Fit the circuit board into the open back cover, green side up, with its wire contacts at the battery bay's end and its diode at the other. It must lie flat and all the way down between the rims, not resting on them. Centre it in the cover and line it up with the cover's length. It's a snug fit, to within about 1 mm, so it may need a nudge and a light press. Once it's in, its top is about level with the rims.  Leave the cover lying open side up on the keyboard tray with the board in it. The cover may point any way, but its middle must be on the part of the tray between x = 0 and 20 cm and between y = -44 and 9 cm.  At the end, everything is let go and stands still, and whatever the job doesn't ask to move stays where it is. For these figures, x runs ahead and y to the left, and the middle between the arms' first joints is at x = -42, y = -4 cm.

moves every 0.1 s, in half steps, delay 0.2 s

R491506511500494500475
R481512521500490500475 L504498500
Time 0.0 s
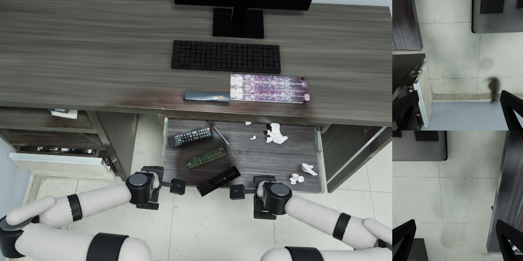C563 R558782326500600498506502600089e610693271 L471781334502600500490501400089e410695285

R462520536500480500485 L504498500
R448526543500474502500 L504498500
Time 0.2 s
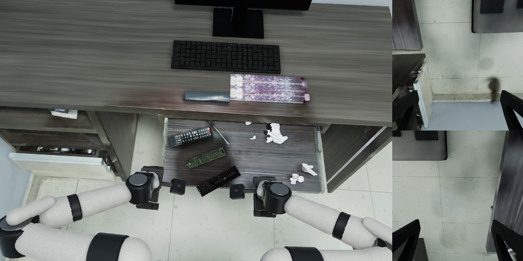C563 R558783327501600498505502600071e610694273 L471781334502600500490501400089e410695285

R435534554500466502500e466528568
R431540560500464502500e458532573
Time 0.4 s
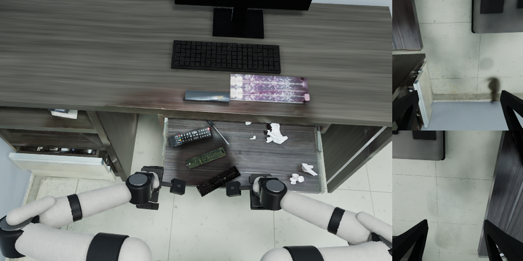C563 R555785332501600499499501600062e608697277 L471781334502600500490501400089e410695285

R428540566502462502500
R428540568502462502500
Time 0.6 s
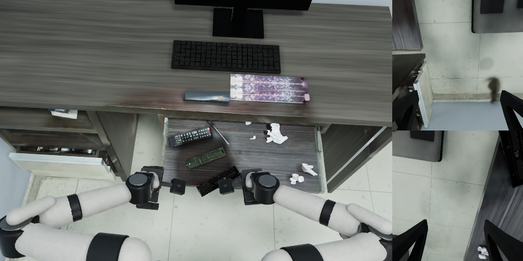C563 R550789337501600498488502599063e605700283 L471781334502600500490501400089e410695285

R435540558500466500500
R441542546500470500500
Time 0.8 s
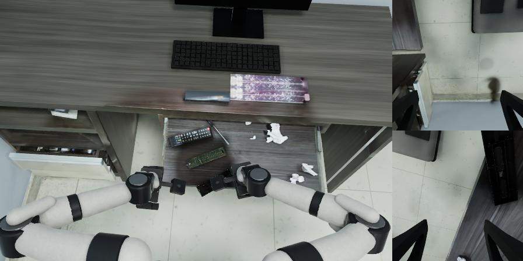C563 R543793345501600500475500597063e601704290 L471781334502600500490501400089e410695285

R450536535500476502500
R460532530500480502500
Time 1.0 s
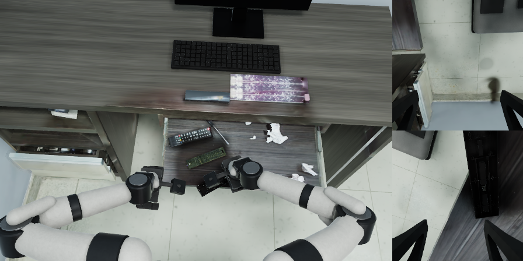C563 R538797351501600500465500594063e596708295 L471781334502600500490501400089e410695285

R471524520500484500500
R477520513498488500500
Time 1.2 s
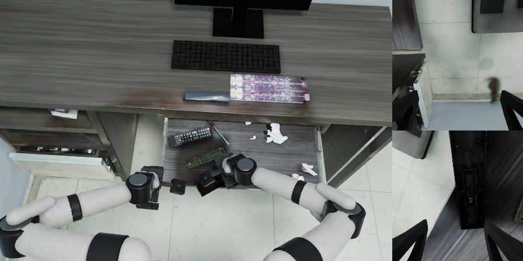C563 R534800354500600501458500591063e593711298 L471781334502600500490501400089e410695285

R486510505498492500500
R494504500
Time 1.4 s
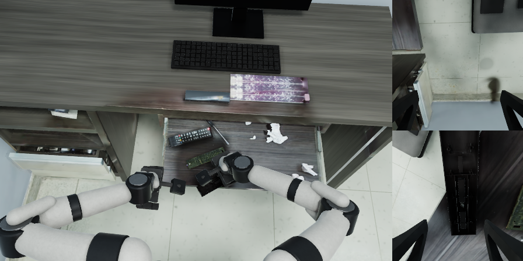C563 R532802357500600501454500589063e591713300 L471781334502600500490501400089e410695285

R496500496
R496502496
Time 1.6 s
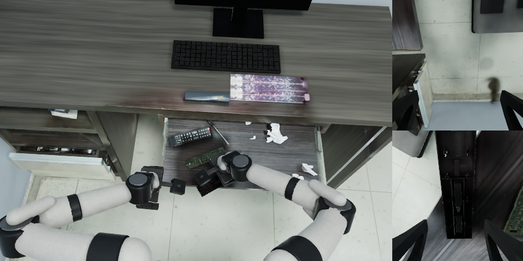C563 R531803357500600500453500588063e590714301 L471781334502600500490501400089e410695285

R496502496
R498500496
R498502496
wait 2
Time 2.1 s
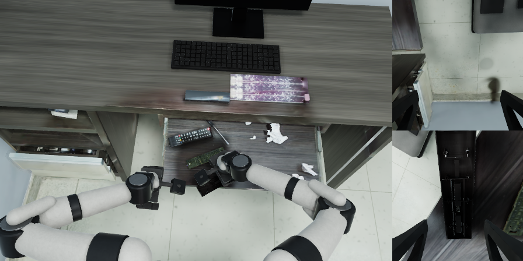C563 R531803357500600500453500588063e590714301 L471781334502600500490501400089e410695285

R494514498
R492528498500498500500
R490538497
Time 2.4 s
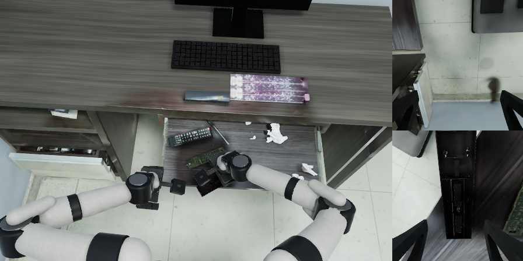C563 R531803357501600500452500588063e589714301 L471781334502600500490501400089e410695285

R494536496500498502500
R494528500
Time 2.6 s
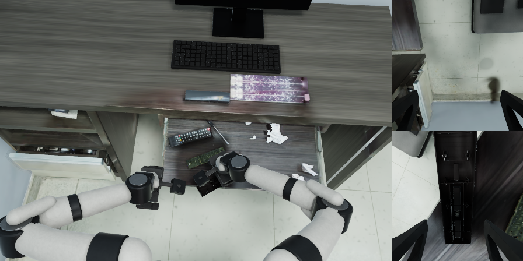C563 R530806357501600500452501588063e589716301 L471781334502600500490501400089e410695285

R498516502
R498512502
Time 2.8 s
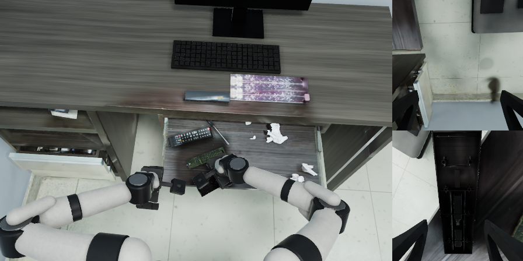C563 R529809357500600499451501587063e588718302 L471781334502600500490501400089e410695285

R498514502
R500516502
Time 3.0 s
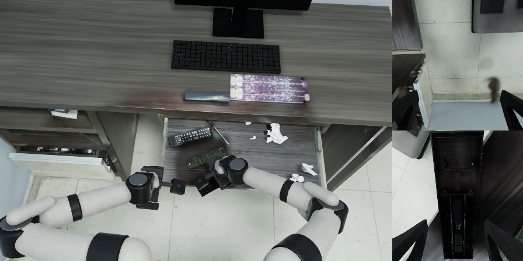C563 R529811357500600499451501587063e587719302 L471781334502600500490501400089e410695285

R498514500502498500500
R498510502
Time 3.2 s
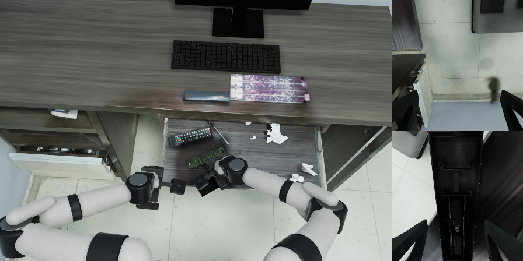C563 R529812357500600499451501587063e587719302 L471781334502600500490501400089e410695285

R498510502
R500512502
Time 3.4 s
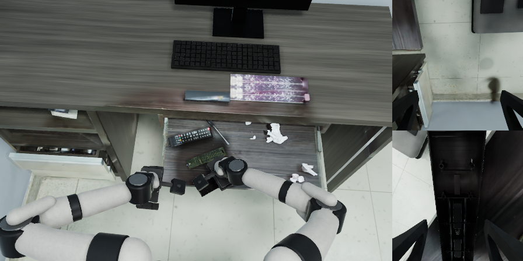C563 R529813357501600500450501587063e587720302 L471781334502600500490501400089e410695285

R500512502
R498508502
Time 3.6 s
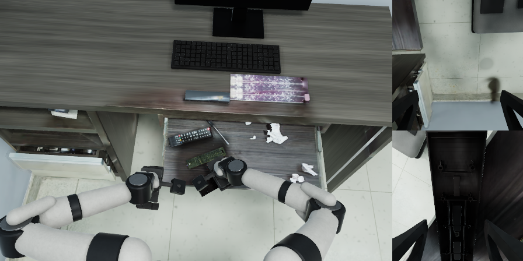C563 R529814357501600500450500587063e586721302 L471781334502600500490501400089e410695285

hold
hold
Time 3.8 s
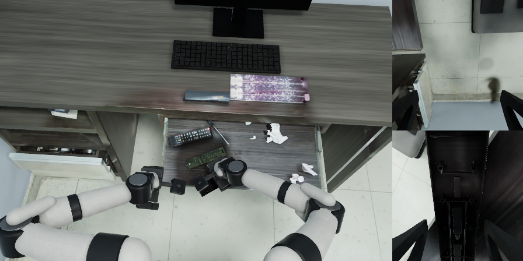C563 R529815356501600500450501587063e586721302 L471781334502600500490501400089e410695285

hold
hold
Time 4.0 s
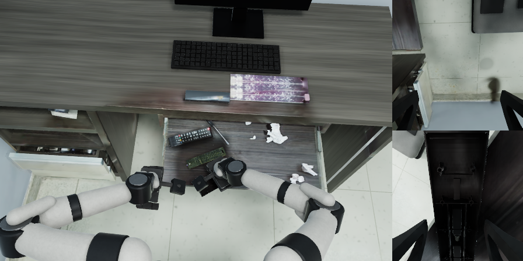C563 R529815356501600500450501587063e586721302 L471781334502600500490501400089e410695285

hold
hold
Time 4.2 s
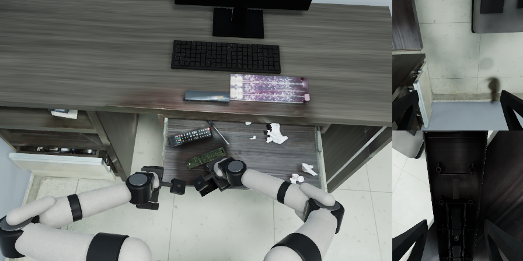C563 R529815357500600500450500587063e586721302 L471781334502600500490501400089e410695285

hold
R500500498500500500475
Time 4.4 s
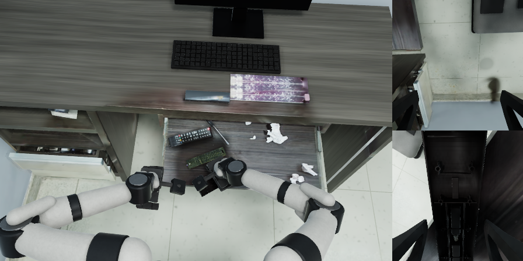C563 R529815357500600500450500587063e586721302 L471781334502600500490501400089e410695285

R500500500500500500475
R500500500500500500484
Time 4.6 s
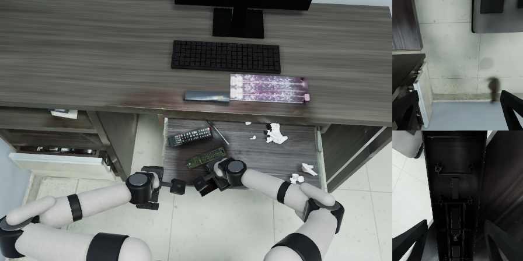C563 R529815357500600500450500587058e586721302 L471781334502600500490501400089e410695285

R500498500500500500495
R500498500500500500495
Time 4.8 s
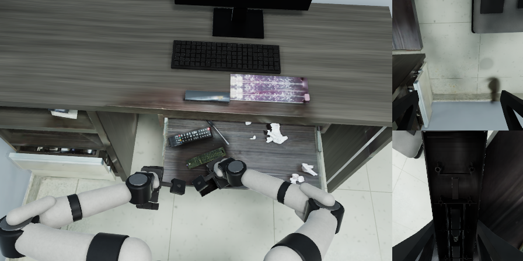C563 R529815357500600500450500587043e586721302 L471781334502600500490501400089e410695285

R500498500500500500495
R508498508500504500505
R515496515
R524494527500510500500
R526494531500512500500
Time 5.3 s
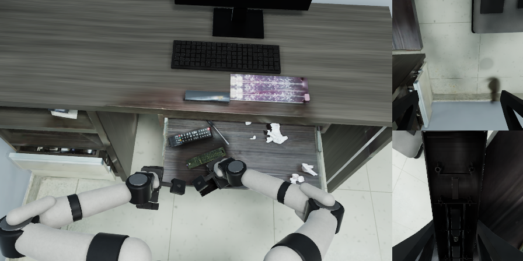C563 R529815357500600500450500587043e586721302 L471781334502600500490501400089e410695285

R521496523498510500500
R517500515498508500500
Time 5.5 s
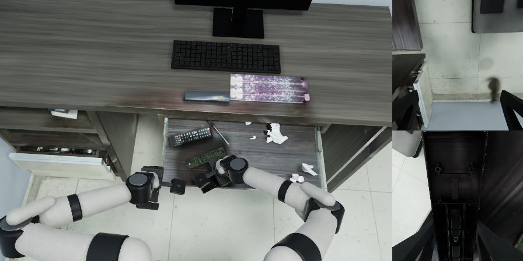C563 R531815360500600501453499588043e586721302 L471781334502600500490501400089e410695285

R515502511498506500500
R513502511498506500500
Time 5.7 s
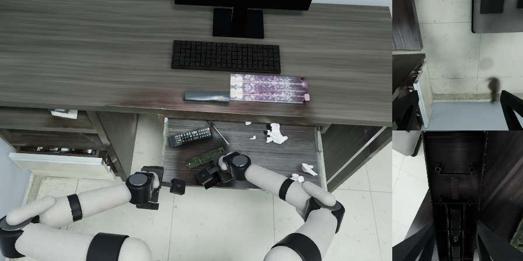C563 R533814363501600501456499590043e586721302 L471781334502600500490501400089e410695285

R509500510
R504500508498504502500
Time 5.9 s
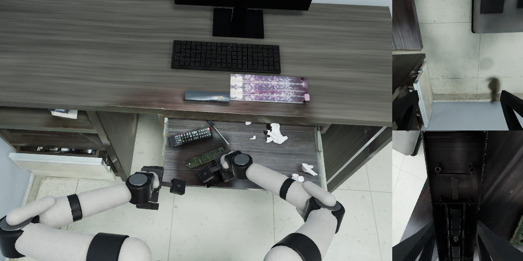C563 R535815364501600501457499590043e586721302 L471781334502600500490501400089e410695285

R504500508
R506500508498504500500
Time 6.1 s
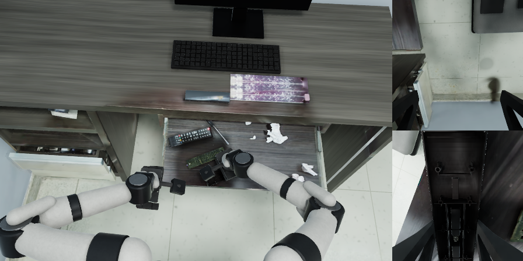C563 R536815365501600501459499591043e586721302 L471781334502600500490501400089e410695285

R506500508
R502500506498504500500
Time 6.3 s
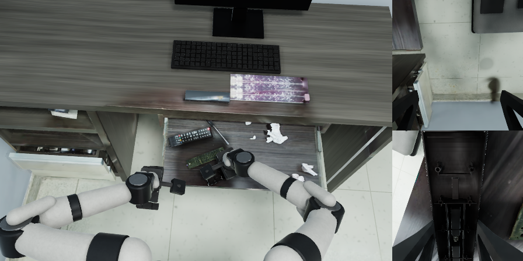C563 R537815366501600501459499591043e586722302 L471781334502600500490501400089e410695285

hold
hold
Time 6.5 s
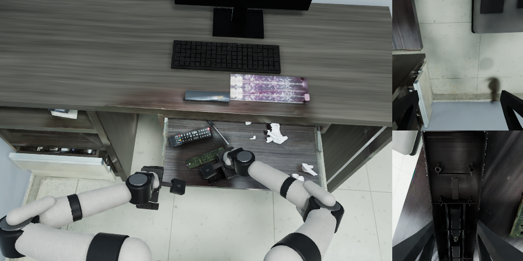C563 R537815366501600501460499592043e586722303 L471781334502600500490501400089e410695285

hold
hold
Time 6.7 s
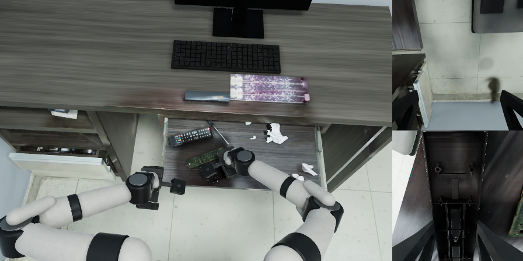C563 R537815367501600501461499592043e586722303 L471781334502600500490501400089e410695285

hold
hold
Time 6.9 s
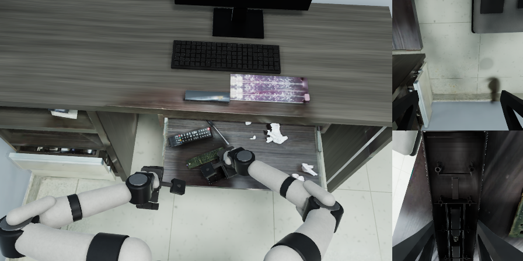C563 R537815367501600501461500592043e585722303 L471781334502600500490501400089e410695285

hold
R500500500500502500514
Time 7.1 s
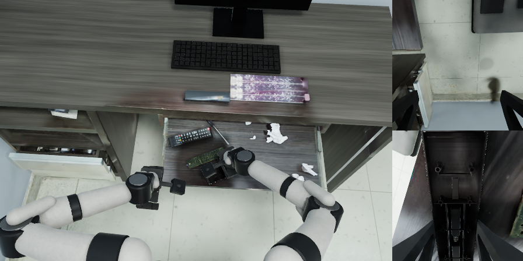C563 R537815367501600500461500592043e585722303 L471781334502600500490501400089e410695285

R502500500500500500514
R500500502500500500510
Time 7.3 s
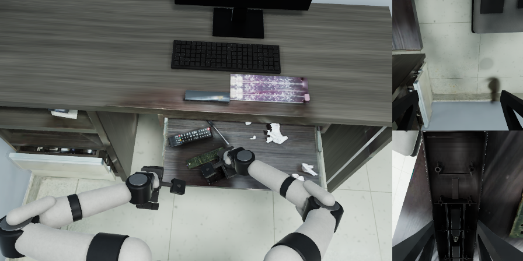C563 R537815367501600500461500592045e585722303 L471781334502600500490501400089e410695285

R500500500
R500500500
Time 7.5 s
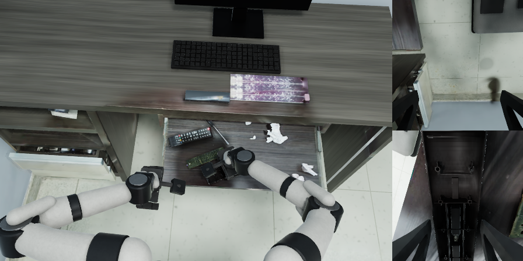C563 R537815367501600500461500592055e585722303 L471781334502600500490501400089e410695285

hold
R500488500
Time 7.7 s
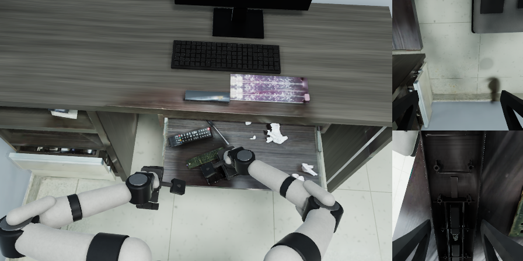C563 R538815367501600500462500592055e585722303 L471781334502600500490501400089e410695285

R500474500
R488458505
R487448517
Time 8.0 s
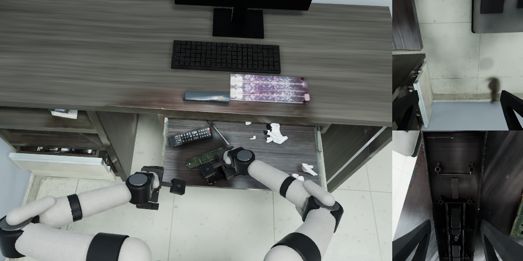C563 R537814366500600500461500592055e585722303 L471781334502600500490501400089e410695285

R460454530
R434466542
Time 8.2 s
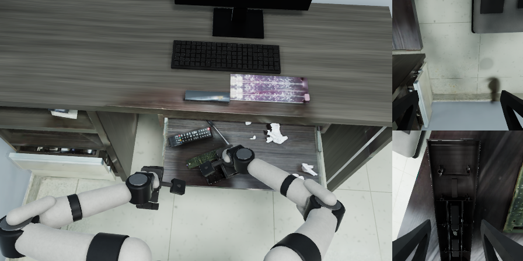C563 R536810367500600499461501592055e586720303 L471781334502600500490501400089e410695285

R419480545
R426490540
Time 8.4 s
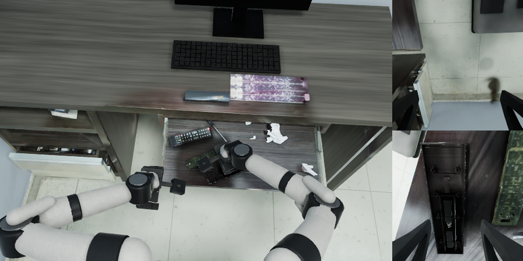C563 R532807369501600499462501592055e583719305 L471781334502600500490501400089e410695285

R446498531
R454502527
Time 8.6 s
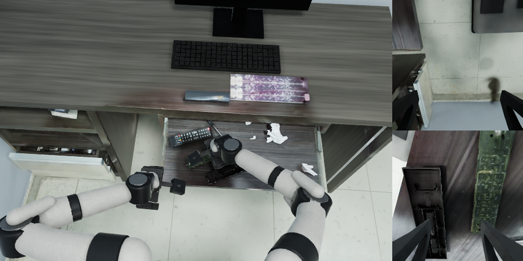C563 R524805374500600499461501592055e577720309 L471781334502600500490501400089e410695285

R467506518
R475508512
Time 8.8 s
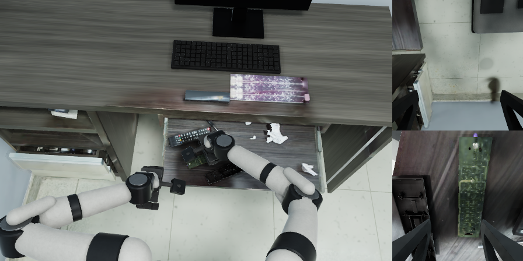C563 R519805377500600500462500592055e572721311 L471781334502600500490501400089e410695285

R488506505
R496502502
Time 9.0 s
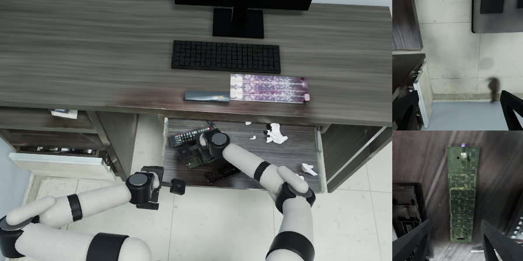C563 R516805378500600500462500592055e569722312 L471781334502600500490501400089e410695285

hold
hold
